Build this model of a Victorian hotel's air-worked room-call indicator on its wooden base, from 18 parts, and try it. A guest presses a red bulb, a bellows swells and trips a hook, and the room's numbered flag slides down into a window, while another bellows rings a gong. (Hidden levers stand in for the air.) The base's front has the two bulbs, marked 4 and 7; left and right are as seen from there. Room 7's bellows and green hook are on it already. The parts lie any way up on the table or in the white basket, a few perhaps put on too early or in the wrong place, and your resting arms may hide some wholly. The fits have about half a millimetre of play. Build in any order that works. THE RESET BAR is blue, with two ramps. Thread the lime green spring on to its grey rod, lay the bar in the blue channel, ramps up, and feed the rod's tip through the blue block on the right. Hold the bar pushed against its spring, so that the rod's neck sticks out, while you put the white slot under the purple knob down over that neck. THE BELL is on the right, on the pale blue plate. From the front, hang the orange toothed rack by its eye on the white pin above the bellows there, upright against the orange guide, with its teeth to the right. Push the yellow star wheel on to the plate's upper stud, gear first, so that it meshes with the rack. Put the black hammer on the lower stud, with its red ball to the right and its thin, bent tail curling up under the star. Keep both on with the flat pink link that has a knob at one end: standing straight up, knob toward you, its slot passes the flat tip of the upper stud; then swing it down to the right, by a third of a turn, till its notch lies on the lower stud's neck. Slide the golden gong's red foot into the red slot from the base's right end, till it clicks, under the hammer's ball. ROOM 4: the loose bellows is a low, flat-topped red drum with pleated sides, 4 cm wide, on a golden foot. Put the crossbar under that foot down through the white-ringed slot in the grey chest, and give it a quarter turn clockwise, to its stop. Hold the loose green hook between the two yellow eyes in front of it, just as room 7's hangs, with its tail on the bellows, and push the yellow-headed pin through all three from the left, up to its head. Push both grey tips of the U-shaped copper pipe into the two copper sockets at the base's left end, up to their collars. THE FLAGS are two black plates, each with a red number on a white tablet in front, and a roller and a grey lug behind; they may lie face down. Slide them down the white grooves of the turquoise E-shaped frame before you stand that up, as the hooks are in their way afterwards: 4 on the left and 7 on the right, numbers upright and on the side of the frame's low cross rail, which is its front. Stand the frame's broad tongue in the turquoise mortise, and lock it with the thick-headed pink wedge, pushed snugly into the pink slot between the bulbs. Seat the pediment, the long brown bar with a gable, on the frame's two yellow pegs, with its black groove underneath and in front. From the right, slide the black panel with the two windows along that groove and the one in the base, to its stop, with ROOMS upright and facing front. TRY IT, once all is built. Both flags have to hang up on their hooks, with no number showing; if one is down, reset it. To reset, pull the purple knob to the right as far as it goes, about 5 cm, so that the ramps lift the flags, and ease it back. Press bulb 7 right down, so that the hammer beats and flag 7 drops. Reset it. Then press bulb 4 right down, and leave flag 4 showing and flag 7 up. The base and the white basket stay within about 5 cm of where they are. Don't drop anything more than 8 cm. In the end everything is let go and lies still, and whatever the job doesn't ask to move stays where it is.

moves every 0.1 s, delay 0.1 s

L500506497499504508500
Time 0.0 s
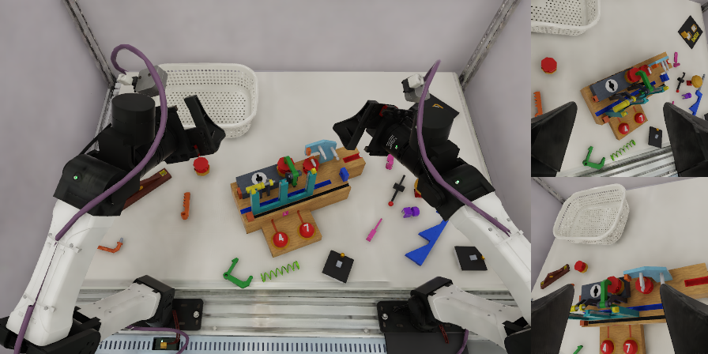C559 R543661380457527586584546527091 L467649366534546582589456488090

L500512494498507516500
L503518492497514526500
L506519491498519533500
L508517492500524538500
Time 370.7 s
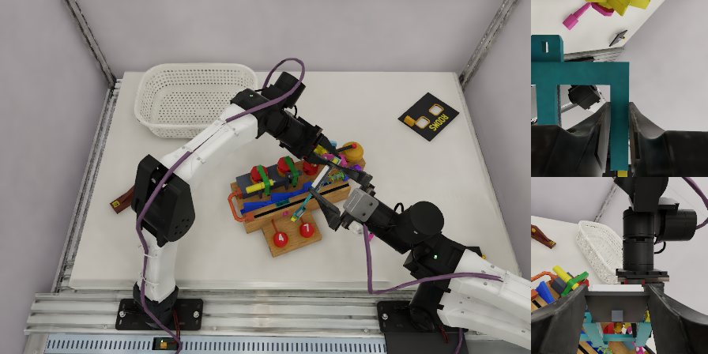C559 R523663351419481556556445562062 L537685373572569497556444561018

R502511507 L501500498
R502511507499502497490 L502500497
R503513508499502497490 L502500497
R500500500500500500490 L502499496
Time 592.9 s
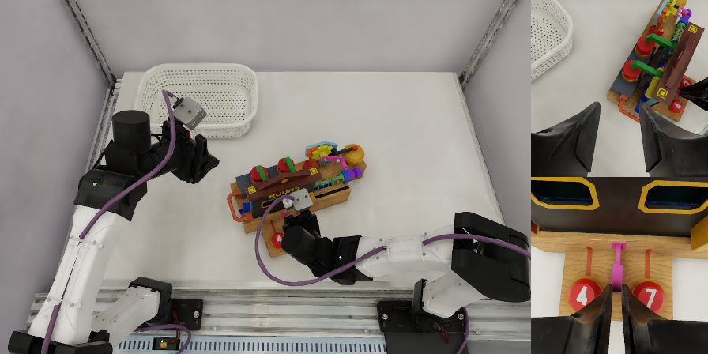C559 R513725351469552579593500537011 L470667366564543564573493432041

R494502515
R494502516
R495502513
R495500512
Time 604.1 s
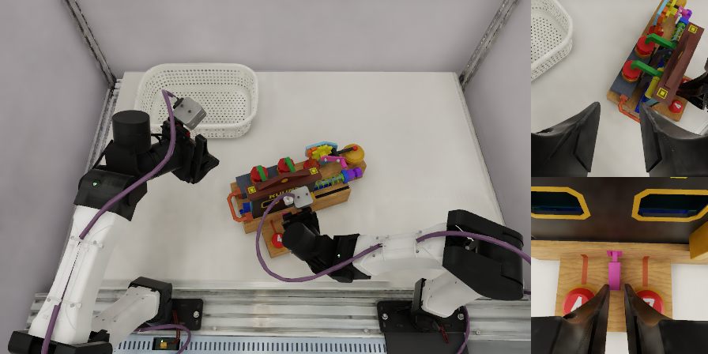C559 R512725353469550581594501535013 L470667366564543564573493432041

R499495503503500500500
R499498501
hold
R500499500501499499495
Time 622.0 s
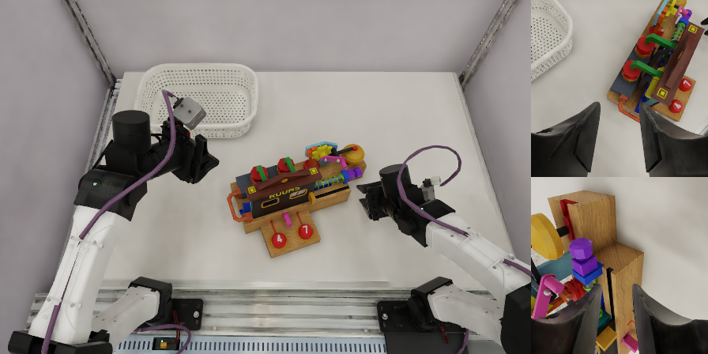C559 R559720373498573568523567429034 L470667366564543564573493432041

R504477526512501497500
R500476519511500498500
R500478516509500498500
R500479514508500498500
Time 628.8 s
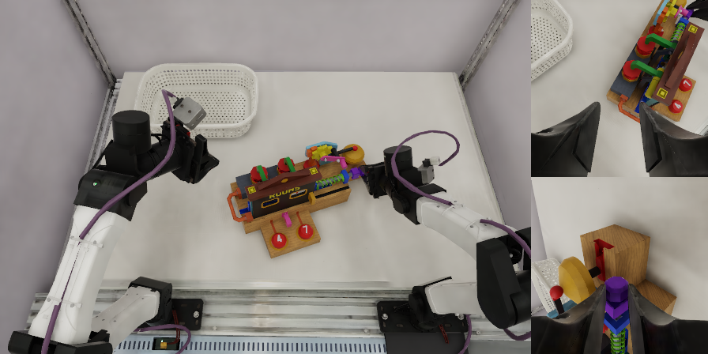C559 R565719388501568574522572434024 L470667366564543564573493432041

R532497512503503494500
R533497512503505494500
R533497512503506494500
R528497510503506494500
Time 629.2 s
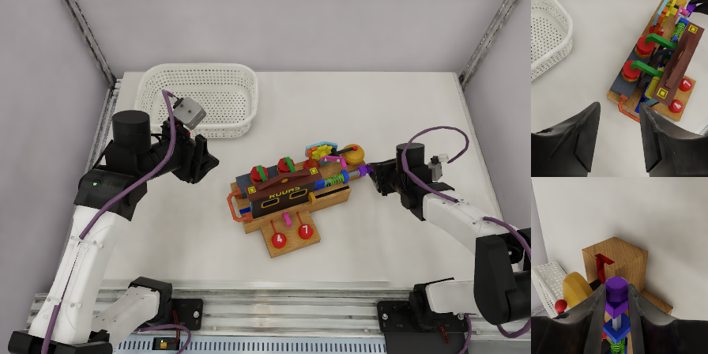C559 R569720389500568573522571434024 L470667366564543564573493432041

R525497509504506494500
R521496508504506493500
R520497507504506493500
R520497507504507494500
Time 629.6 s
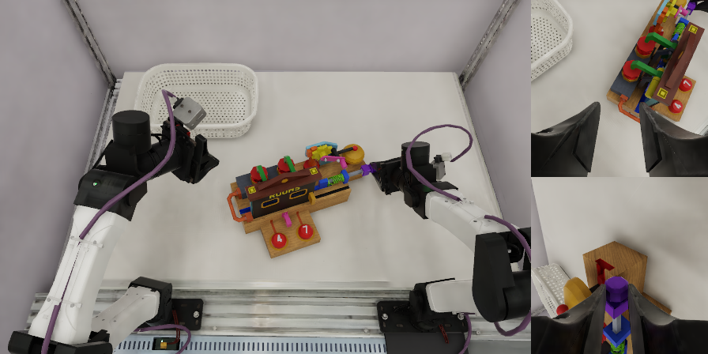C559 R571720390500568573523571434024 L470667366564543564573493432041

R520497507504507494500
R519497507503507494500
R516497506503506495500
R512498505503506495500
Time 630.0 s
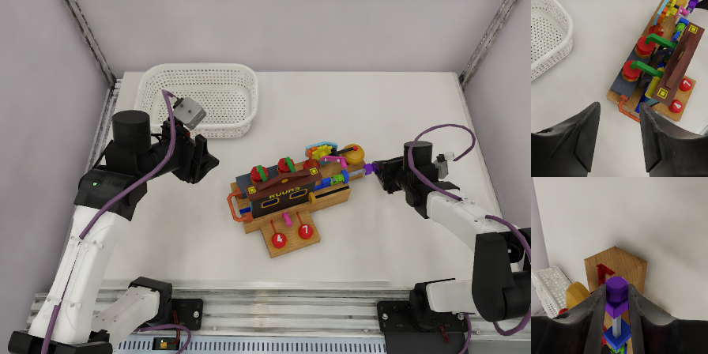C559 R573719391502567574523572434024 L470667366564543564573493432041

R510498504502505496500
R508499503502504497500
R508498503502504497500
R502497501501503498500
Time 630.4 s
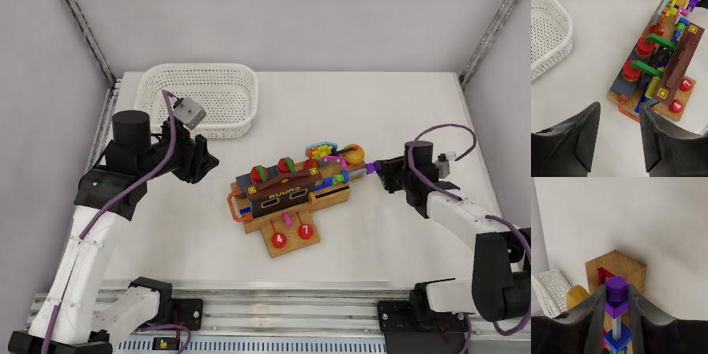C559 R573719391503567574523572434024 L470667366564543564573493432041

R495495499501502500500
R489495496
R483495494
R477496492500500501500
R473496490500499503500
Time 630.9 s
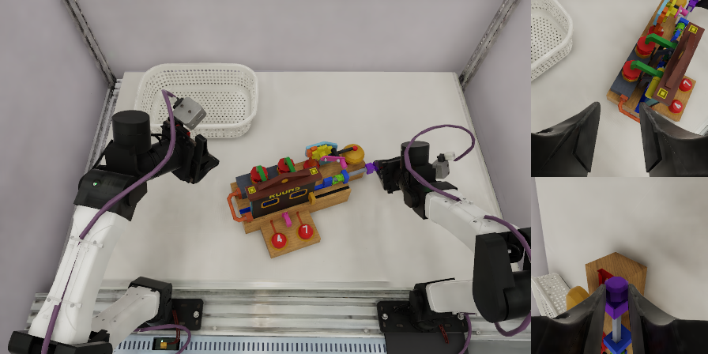C559 R573719391508566575524571434024 L470667366564543564573493432041

R468497488499498505500
R468496487499498505500
R470496489500497506500
R472497490500497506500
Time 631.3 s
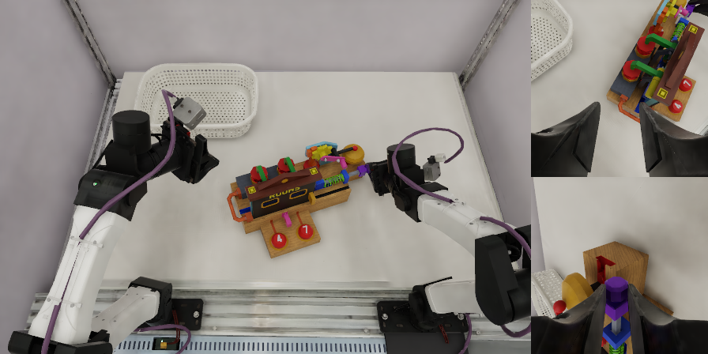C559 R566719389508566575526571434024 L470667366564543564573493432041

R476499490499497506500
R477501490499496506500
R479501491499496506500
R480501491499496507500
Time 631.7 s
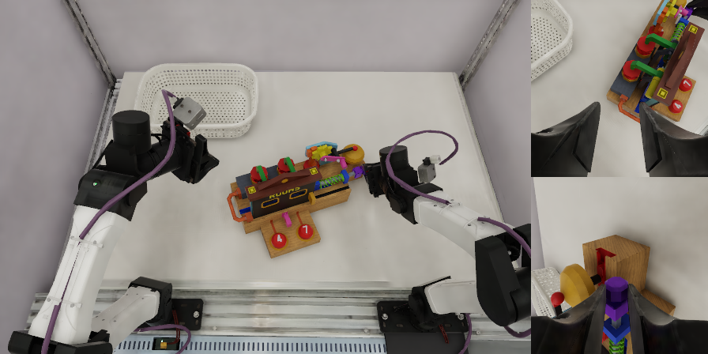C559 R565719388509566575526571435023 L470667366564543564573493432041

R481501491499496507500
R481501491499495507500
R481501491499495507500
R481501492499495507500
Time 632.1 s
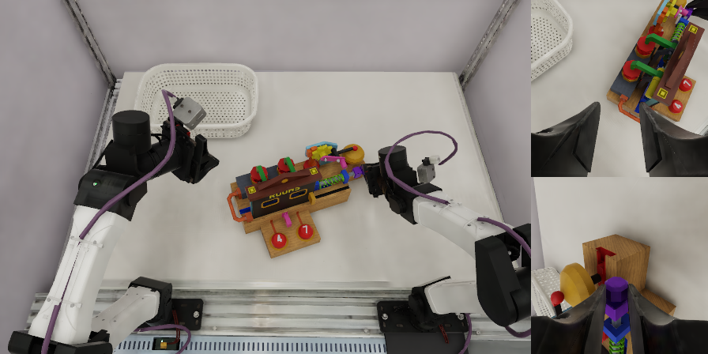C559 R564719388509566575525571435023 L470667366564543564573493432041

R483501492498495506500
R487500493499496505500
R492500495499497504500
R495500496499498502500
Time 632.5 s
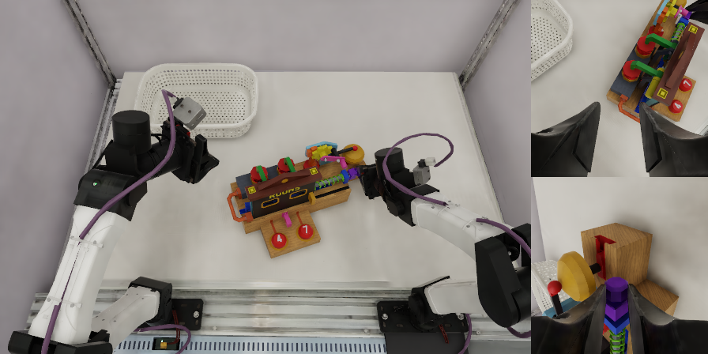C559 R561719387504566575523572435023 L470667366564543564573493432041

R498500498
R498500498
R498500498
hold
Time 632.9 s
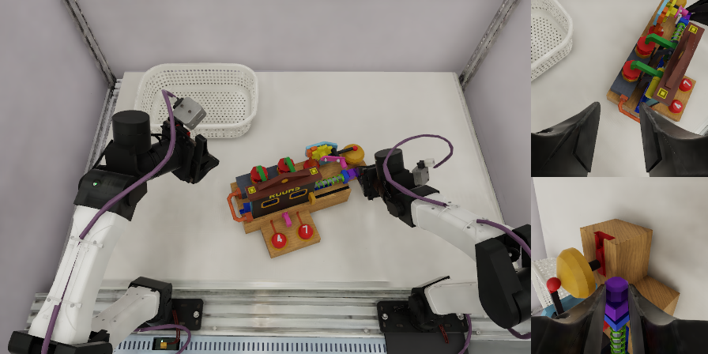C559 R560720387503566575523572435024 L470667366564543564573493432041

hold
hold
R500500499499499500514 L497505497503500504500
R500500499499499500509 L493510494505499508500
R500501500499499499506 L495514489509501514500
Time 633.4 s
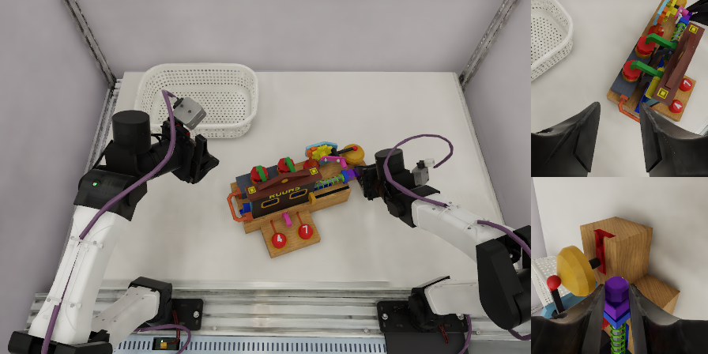C559 R560719386501567575523572435035 L469668366563543565573495432041

R502502501 L499514486513504518500
R503502499 L512515483515512521494
R503500497 L519517483515516522494
R503498495499502499500 L528522480514521522488
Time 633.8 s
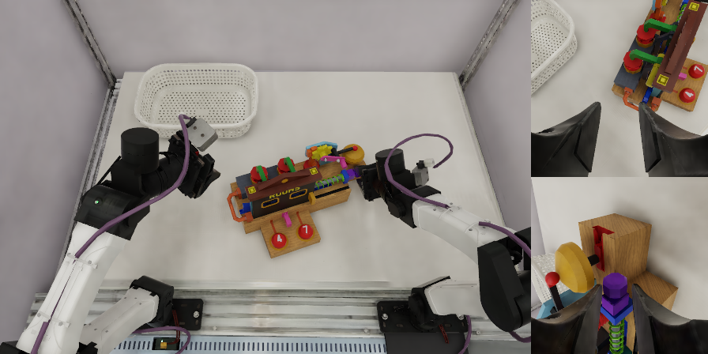C559 R560719385501567574524572434033 L474671359564545563564514425036

R503495493 L533527478512525522492
R504493486498502498500 L535532474511527522488
R505492481498503498500 L535534472510528521493
R506487472496504497500 L533540469508528520490
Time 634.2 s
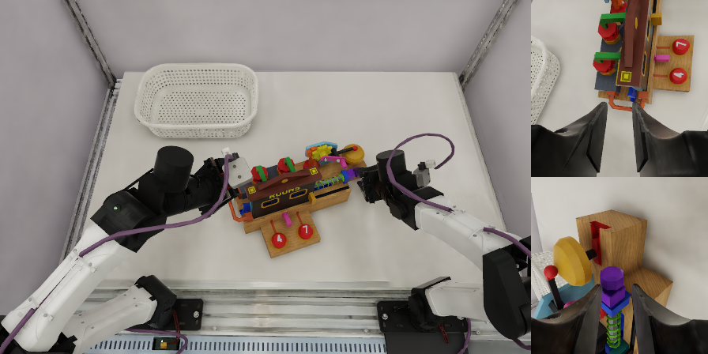C559 R559717382500568573525570434033 L486679348572553546534532411022

R507484466496504496500 L530543468507528520494
R502475460496491490500 L526545466507529519490
R497465459497478486500 L524545464506530519493
R502466471499467480500 L520548462506530519492
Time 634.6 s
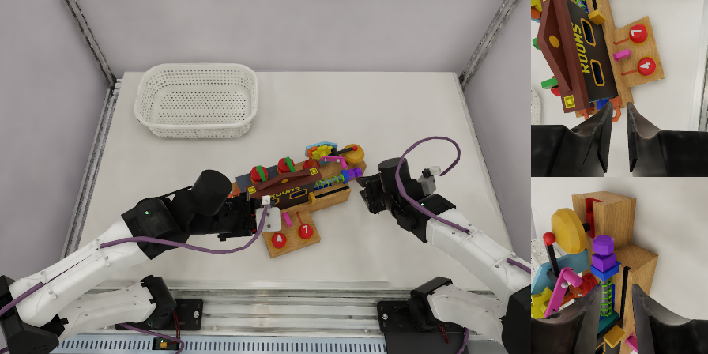C559 R559710370498570572533568435033 L496692336572565524497538407011

R506472480500460477500 L517549462505531519500
R512485485501456474500 L516551467505532519491
R515490487502454472500 L517551473505533519495
R512484487506452474500 L520541502503521515500
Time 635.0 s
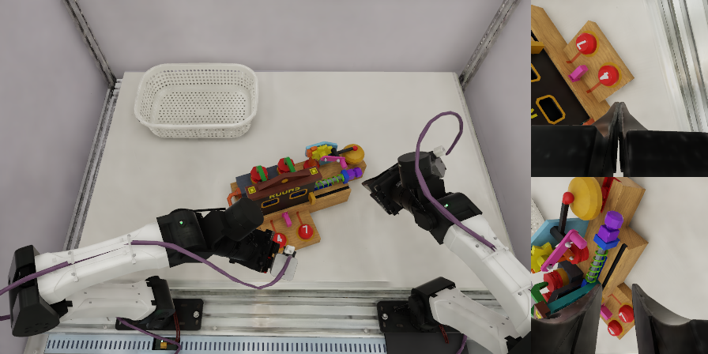C559 R562703365487571569567557453033 L501707325562579505462536415000

R509477487510450475500 L523531527502510509500
R509472486514450476500 L521517545503500502500
R509471484517450477500 L521501553505495495500
R508468483520451477500 L520495543506496491500
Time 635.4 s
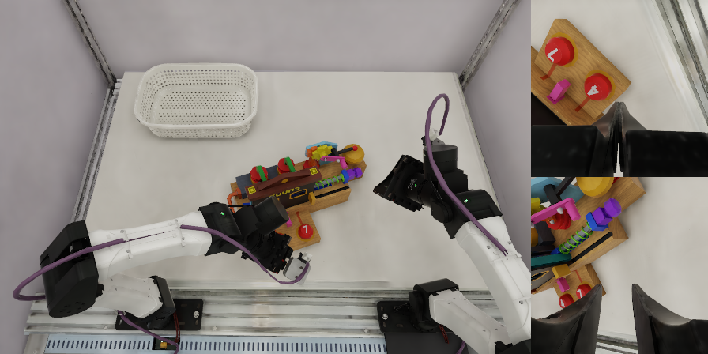C559 R566697361474570567591541493033 L504719334551586504455531416000

R507467482522452478500 L517498534506496491500
R504467483522457480500 L511507519503499494500
R503468485522462482500 L505515507501500498500
R502472489519471486500 L500515500
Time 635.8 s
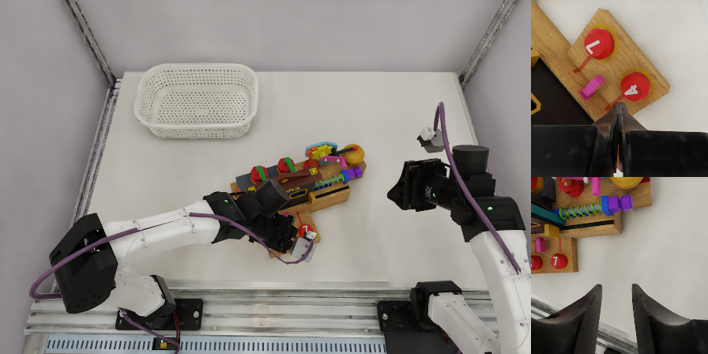C559 R570689356461563567592519535033 L508719343557581511462538416000

R502476493516479490500 L498513497
R500482497511487494500 L499507498
R498487500507491497500 L500505498
R497490502504495499500 L499506497
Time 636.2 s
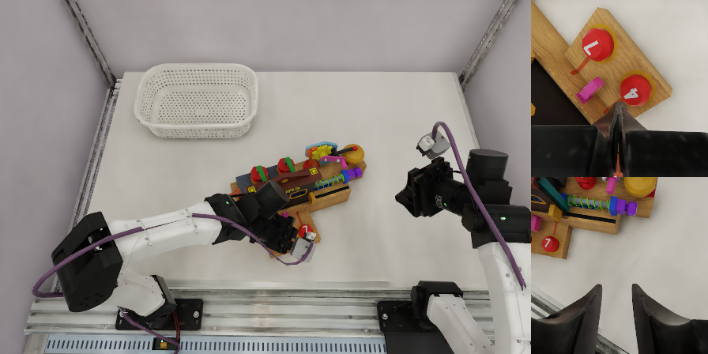C559 R571685353456560567586506551033 L508721343557582510462537416000

R498491503503497501500 L498506497
R498490504502498501500 L498506497
R498490504502498502500 L498505497
R499491504 L499502498
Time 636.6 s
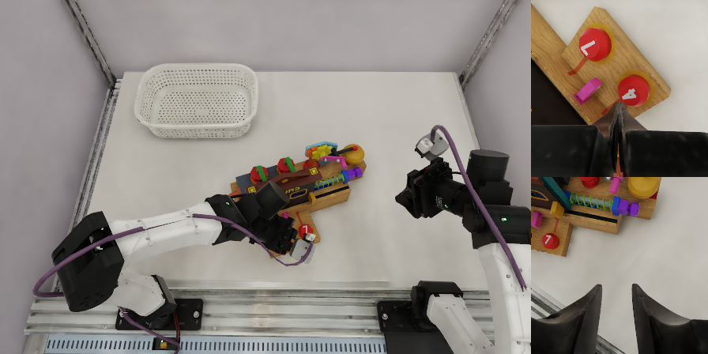C559 R570684353455558567585505553033 L507722342556582510461537416000

R499495503 L500501499
hold
hold
hold
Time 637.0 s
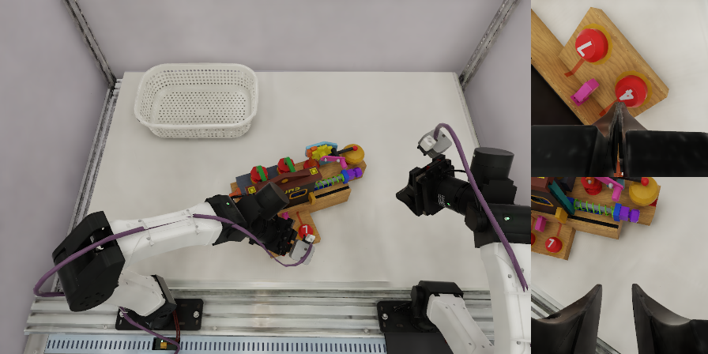C559 R570683354453557567584505554033 L507722342556582509460536416000

hold
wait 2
L502505500500500499500
L504509499501500498500
L500515495499500501500
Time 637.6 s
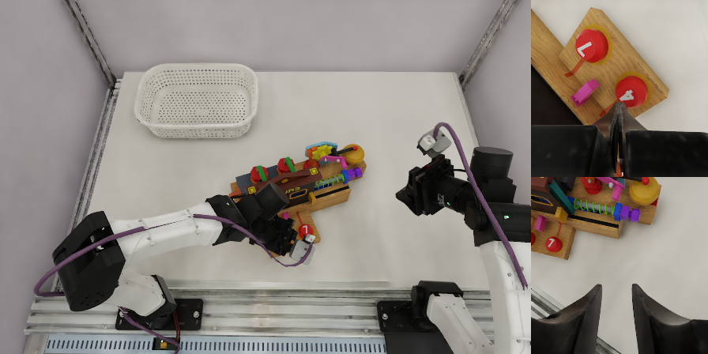C559 R570683354453558567584506554033 L508723342557582509460537416000

L496517492498500503500
L494514492497500504500
L492515491496500505500
L489519488495500506500
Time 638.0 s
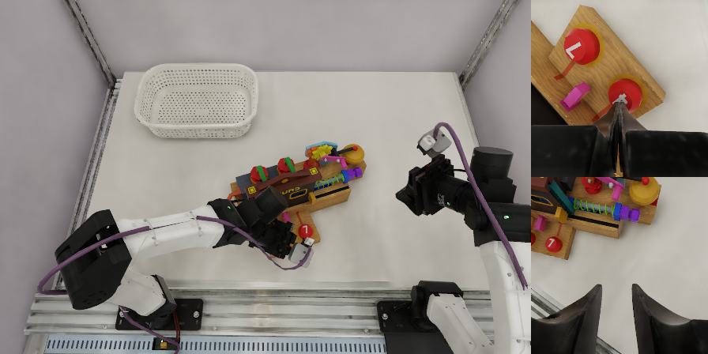C559 R570683354453558567584506554033 L507726342556582508460536416000

L486523485494500508500
L483527483493500509500
L481530481491500511500
L478533479490500512500
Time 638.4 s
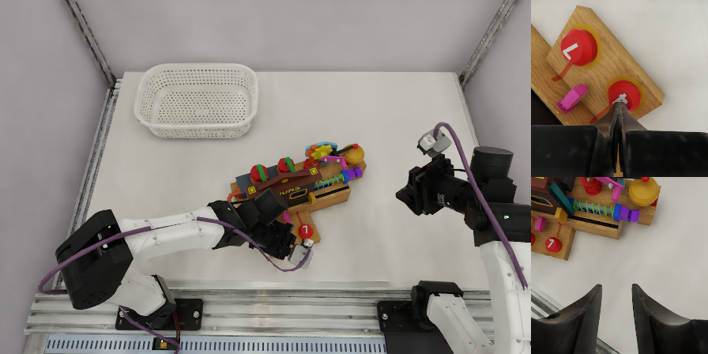C559 R570683354453557567584505554033 L507728341556582508460536416000

L475535477489500514500
L471536474488500515500
L467539471487500517500
L466540470487500518500
